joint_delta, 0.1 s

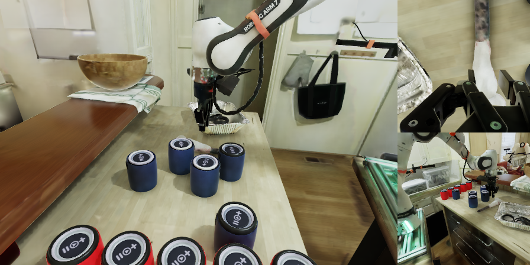R joints -4 32 3 -102 -8 134 -2, 659 -22 109, -1 -7 -100, -12 99 -7, 32. Camera 372 624 440, 38 -80 -45, -89 -45 4

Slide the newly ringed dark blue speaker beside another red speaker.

R505472495530549389597489
